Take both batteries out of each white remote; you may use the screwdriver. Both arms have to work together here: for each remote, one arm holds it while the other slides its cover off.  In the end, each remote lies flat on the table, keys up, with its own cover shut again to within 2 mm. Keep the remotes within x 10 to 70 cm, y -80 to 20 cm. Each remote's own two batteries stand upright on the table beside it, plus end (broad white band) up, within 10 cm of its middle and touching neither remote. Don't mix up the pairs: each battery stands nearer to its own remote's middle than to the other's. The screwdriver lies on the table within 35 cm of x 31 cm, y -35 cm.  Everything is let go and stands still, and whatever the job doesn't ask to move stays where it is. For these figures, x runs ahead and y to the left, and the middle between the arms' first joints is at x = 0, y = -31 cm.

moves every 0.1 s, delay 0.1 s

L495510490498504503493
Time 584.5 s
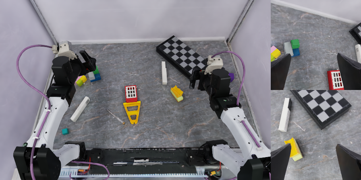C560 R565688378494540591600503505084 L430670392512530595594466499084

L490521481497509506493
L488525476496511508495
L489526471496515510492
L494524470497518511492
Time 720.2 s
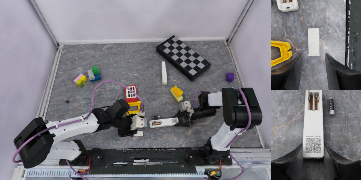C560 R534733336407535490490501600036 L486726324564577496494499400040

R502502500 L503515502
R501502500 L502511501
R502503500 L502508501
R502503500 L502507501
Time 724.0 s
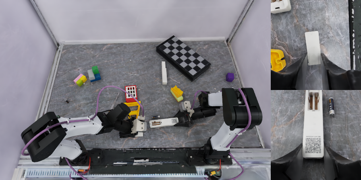C560 R534733336407535490490501600036 L488734323566575493491499400023

R502503500 L495502503501498503495
R502503500 L498488502501499502495
R501503500 L500474502501499502505
R501502499 L503461501
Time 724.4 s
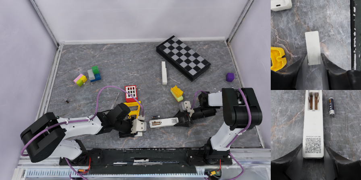C560 R534733336407535490490501600036 L485734323562578495493499400023

R502503500 L512449503
R502503500 L522448506501500494500
R502502500 L527454507500499494500
R502502500 L536470512499497494500
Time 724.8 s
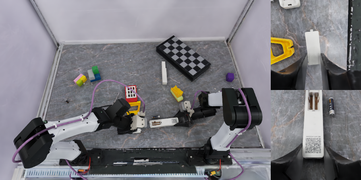C560 R534733336407535490490501600036 L486724326561579498494501400023

R502503500 L545481517499494493500
R502503500 L541488515499494493500
R502502500 L545490517500493491500
R502503500 L550486519502492488500
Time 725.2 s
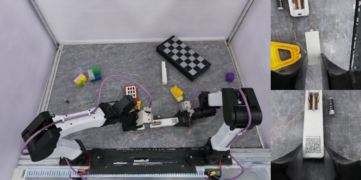C560 R534733336407535490490501600036 L490724329557582499499499400023

R501503500 L550483518503494486500
R501502500 L546488515502496486500
R502503500 L541490512502498487500
R502502500 L541492511502499487500
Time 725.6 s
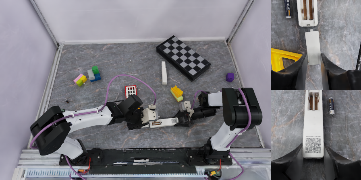C560 R534733336407535490490501600036 L496727332557582503506500400023

R502503500 L538489509502500488500
R502503500 L537487507502501487500
R502503500 L536485506503501486500
R502502500 L537485506503501486500
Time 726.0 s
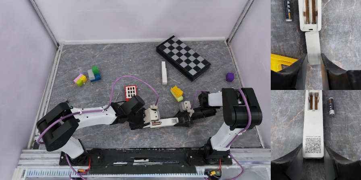C560 R534733336407535490490501600036 L497731333556583504507499400023

R502502500 L537486506503502486500
R502503500 L538487506503502485500
R502503500 L539487505503502484500
R501503499 L539484505503502484500
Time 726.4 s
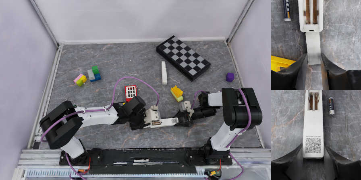C560 R534733336407535490490501600036 L497733334554584504508499400023

R501502500 L539481505503502483500
R502502500 L539479504503503483500
R502503500 L539478504503503483500
R502503500 L538478504503503483500
R502503500 L538478504503503483500
R502503500 L538478504503503483500
R502502500 L538478504503503483500
R502503500 L538478504503503483500
R502502500 L532482503503503486500
R502502500 L526486502502503489500
R501503500 L520489500502502492500
R501502500 L515493499501502494500
R502503500 L509496498501502497500
